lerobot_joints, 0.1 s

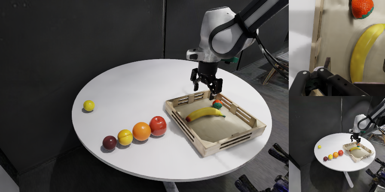R joints -25 31 22 -117 -18 142 -75, 584 -26 98, -3 0 -100, -100 7 3, 88. Camera 199 536 531, 69 -45 -56, -56 -82 -3
{"j1.pos": -24.9, "j2.pos": 30.5, "j3.pos": 22.4, "j4.pos": -117.2, "j5.pos": -18.3, "j6.pos": 142.5, "j7.pos": -75.3, "grip.pos": 100}

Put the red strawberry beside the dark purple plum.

{"j1.pos": -29.4, "j2.pos": 27.4, "j3.pos": 22.3, "j4.pos": -121.8, "j5.pos": -17.7, "j6.pos": 146.0, "j7.pos": -79.8, "grip.pos": 100}
